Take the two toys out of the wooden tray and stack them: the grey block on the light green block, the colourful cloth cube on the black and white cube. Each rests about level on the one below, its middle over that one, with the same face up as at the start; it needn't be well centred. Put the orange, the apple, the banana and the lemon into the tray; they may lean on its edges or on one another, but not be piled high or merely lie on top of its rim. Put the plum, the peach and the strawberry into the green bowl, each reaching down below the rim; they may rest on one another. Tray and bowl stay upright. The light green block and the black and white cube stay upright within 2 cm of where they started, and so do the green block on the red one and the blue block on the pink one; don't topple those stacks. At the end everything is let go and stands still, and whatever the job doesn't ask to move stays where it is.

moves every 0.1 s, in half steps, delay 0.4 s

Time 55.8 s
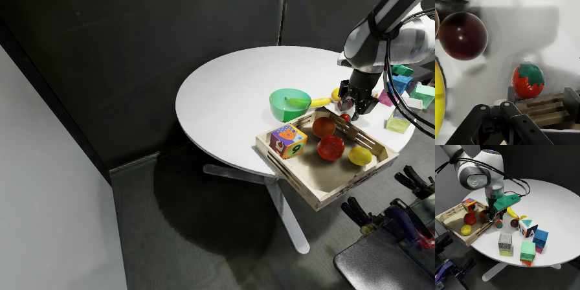C545 R604628400499600498524498403059e611477323

R503534516
R502534514
R502530514
R501526515
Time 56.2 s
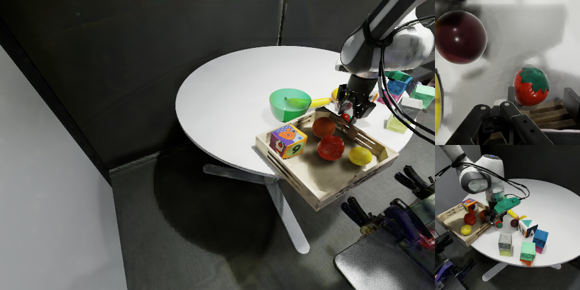C545 R604632401499600498524498403059e610480326

R501520515
R501518515
R502516514
R502516513
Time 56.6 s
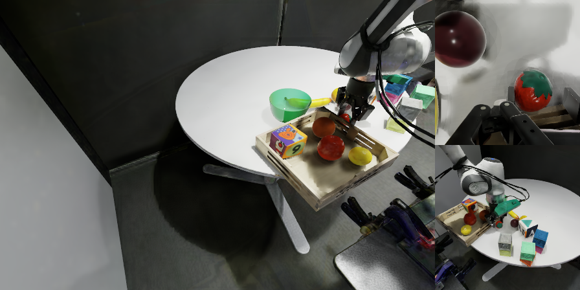C545 R604634401499600498524498403059e610481327

R503514510
R501510506503500496460
R500504504501500497460
R499500503500500500460
